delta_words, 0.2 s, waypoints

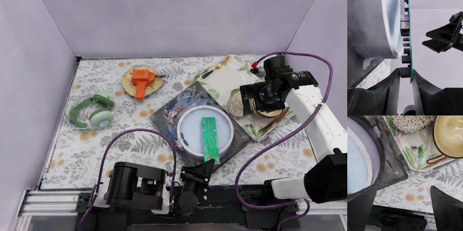R 289 667 418, -7 91 40, 99 1 16, 84. L 114 745 247, 35 2 94, -1 -100 3, 17. Camera 847, -2 86 51, 100 2 0

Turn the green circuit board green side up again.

R right 0 open 1 L left 2 down 4 tipnear 1 ccw 1 tipright 2 close 17
